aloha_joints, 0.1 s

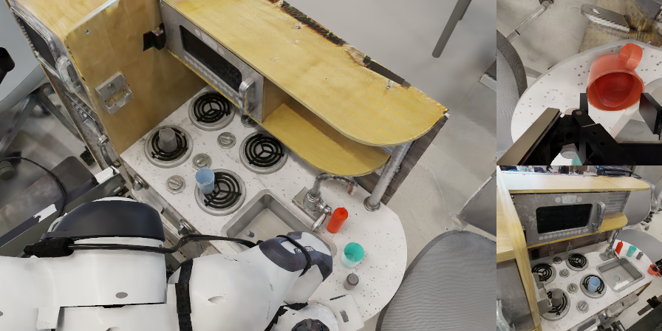R joints -50 54 15 -110 43 172 -105, 500 -338 56, 32 12 -94, -35 94 0, 54. Camera 236 -397 1149, 33 35 -88, 72 -69 0
[-0.874, 0.951, 0.264, -1.918, 0.751, 2.998, -1.826, 0.62]

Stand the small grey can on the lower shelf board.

[-0.874, 0.942, 0.264, -1.928, 0.750, 2.998, -1.825, 0.61]
